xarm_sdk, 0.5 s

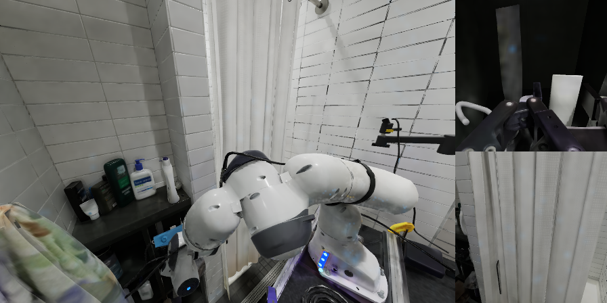R 616 341 -51, 94 -26 -22, -26 -96 0, 47. Camera -9 530 575, 67 -67 -33, -71 -70 -4
arm.set_servo_cartesian([616.0, 340.9, -51.2, 179.3, -77.5, -14.7])
arm.set_gripper_position(454)

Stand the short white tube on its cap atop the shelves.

arm.set_servo_cartesian([617.1, 341.7, -56.5, 178.3, -78.1, -14.4])
arm.set_gripper_position(2)
